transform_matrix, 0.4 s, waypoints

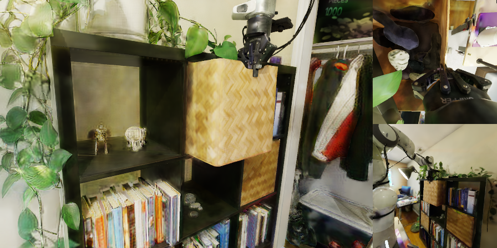R 475 102 303, 0 0 -100, -100 1 0, 6. Camera 75 690 257, 77 -60 -19, -61 -79 3
matrix: -0.013 -1.000 -0.004 0.475 -1.000 0.013 0.005 0.102 -0.005 0.004 -1.000 0.303; gripper: 0.006

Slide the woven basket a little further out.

matrix: -0.015 -1.000 -0.001 0.477 -1.000 0.015 0.007 0.099 -0.007 0.001 -1.000 0.270; gripper: 0.000
